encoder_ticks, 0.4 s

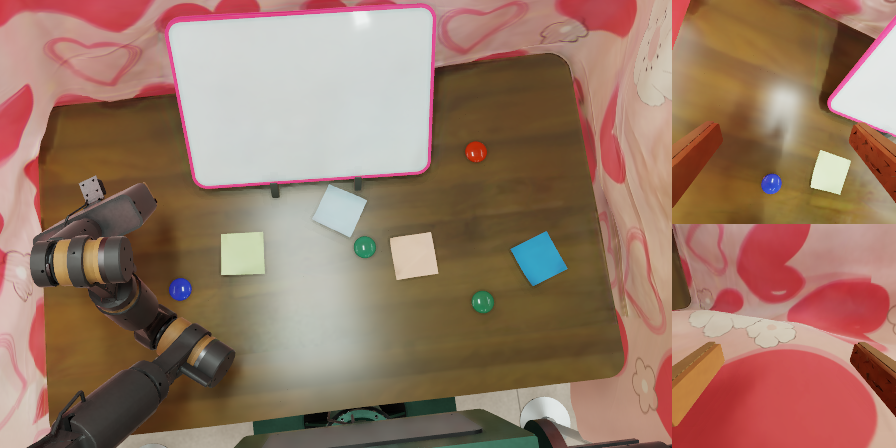R joints 105 88 87 128 158 2 106, 386 -391 512, 94 0 -35, 35 4 93, 72. L joints -117 -115 119 -133 35 142 -22, 429 327 179, 42 -1 -91, 30 -94 15, 72. Camera 199 24 1132, 17 -2 -98, -11 -99 0
3247,3046,3036,3509,3844,2076,3251,72,714,738,3397,530,2442,3669,1794,72

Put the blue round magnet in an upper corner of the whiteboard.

3247,3046,3036,3509,3844,2076,3251,72,927,639,3408,583,2562,3648,1774,72
